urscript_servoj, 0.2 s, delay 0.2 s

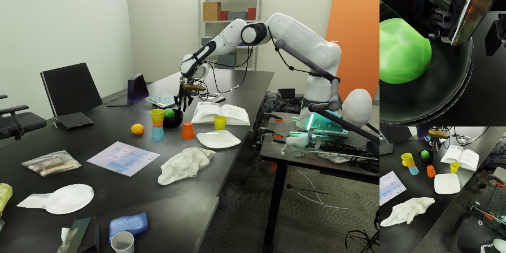R joints -12 61 0 -73 15 137 16, 752 -115 97, 11 17 -98, -61 -77 -20, 29. Camera 98 1264 614, 37 -85 -38, -92 -39 -1
servoj([-0.2038, 1.0621, 0.0027, -1.2767, 0.2546, 2.3917, 0.2729])
rq_move(169)

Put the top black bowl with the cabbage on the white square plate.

servoj([-0.2046, 1.0686, 0.0066, -1.2743, 0.2558, 2.4089, 0.2686])
rq_move(172)
